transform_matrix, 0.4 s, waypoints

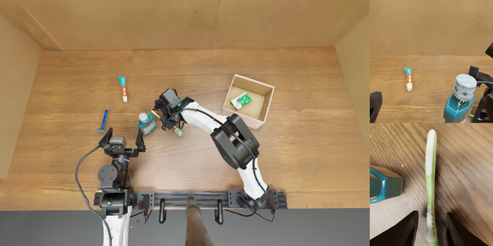R 343 105 19, 7 40 -92, 73 -64 -22, 32. L 247 241 193, 100 -4 -8, -4 -100 2, 100. Camera 32 23 908, 32 0 -95, -2 -100 0
right matrix: 0.675 0.734 0.074 0.343 0.656 -0.642 0.396 0.105 0.338 -0.219 -0.915 0.019; gripper: 0.032
left matrix: 0.082 -0.044 0.996 0.247 0.012 -0.999 -0.045 0.241 0.997 0.016 -0.081 0.193; gripper: 0.100

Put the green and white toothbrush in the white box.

right matrix: 0.689 0.719 0.092 0.348 0.638 -0.661 0.395 0.109 0.345 -0.214 -0.914 0.005
left matrix: 0.081 -0.044 0.996 0.247 0.012 -0.999 -0.045 0.241 0.997 0.016 -0.081 0.193
